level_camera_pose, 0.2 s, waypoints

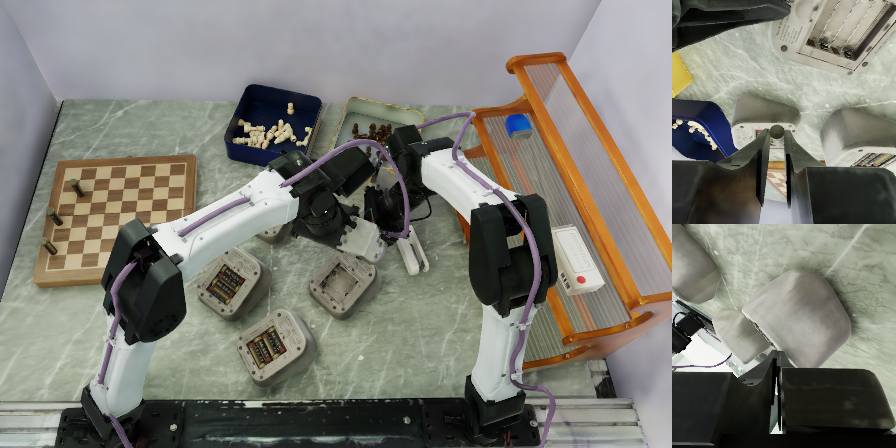R 92 883 474, -55 82 -15, 83 55 0, 0. L 3 834 489, 20 96 21, -38 28 -88, 13. Camera 968, 4 86 51, 100 -5 0
R523721369445582485583555500000 L501708372520596521462528412013

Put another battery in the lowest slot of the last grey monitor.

R527727370451586486587550501000 L510710354517598512438520424000
